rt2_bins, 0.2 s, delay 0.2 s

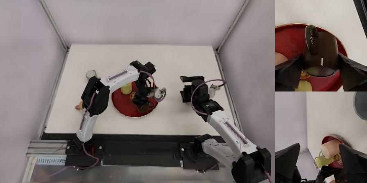R 307 -220 181, 86 -3 -52, -52 -13 -85, 87. L 240 -10 89, -40 -35 -85, -84 51 19, 73. Camera -181 16 939, 50 1 -86, 2 -100 0

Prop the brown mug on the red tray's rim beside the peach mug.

0 128 128 128 128 128 128 0 125 124 128 134 122 127 110
